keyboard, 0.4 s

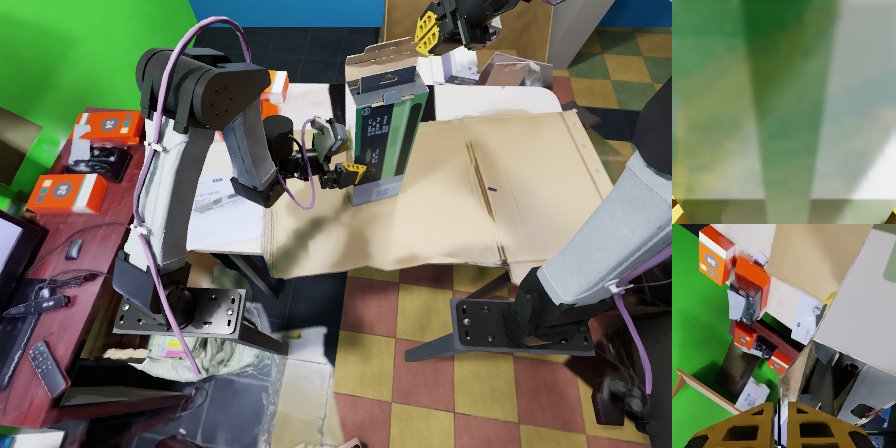R 129 336 475, -58 77 26, 27 48 -83, 2. L 27 559 425, 95 19 26, 27 -1 -96, 60. Camera 742, -3 90 43, 100 3 0

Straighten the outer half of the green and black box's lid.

R> a1 w1 x2 L> x13
